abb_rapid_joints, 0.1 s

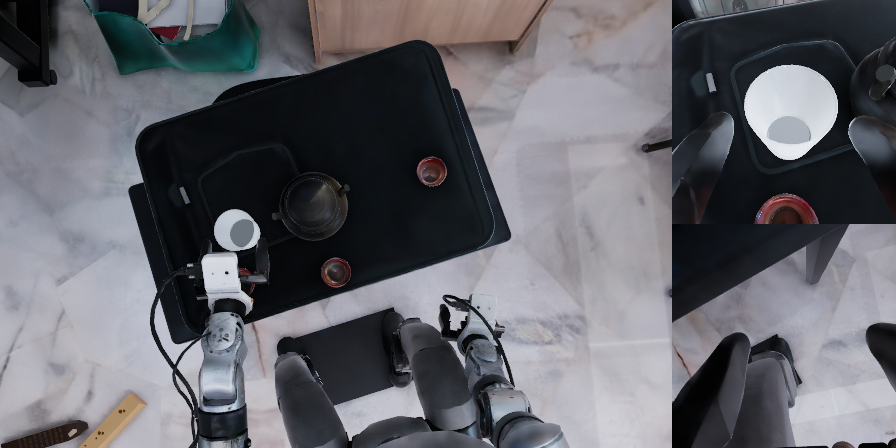R joints -8 -2 -18 78 10 -16 3, 138 -212 529, 44 -16 -88, -41 -91 -4, 69. L joints -19 29 -10 -1 -32 41 2, 371 140 785, 79 -24 -56, -25 -97 7, 69. Camera 248 15 1748, 11 -4 -99, -31 -95 0
T_ROB_R: MoveAbsJ [-7.8,-2.0,-18.3,77.9,10.1,-15.9,3.4], vmax, fine, tool0;
T_ROB_R: g_MoveTo 69.4;
T_ROB_L: MoveAbsJ [-19.4,28.6,-10.2,-1.3,-32.2,40.9,2.3], vmax, fine, tool0;
T_ROB_L: g_MoveTo 68.6;

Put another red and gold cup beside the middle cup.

T_ROB_L: MoveAbsJ [-19.4,28.6,-10.2,-1.4,-32.3,40.9,2.3], vmax, fine, tool0;
T_ROB_L: g_MoveTo 69.4;
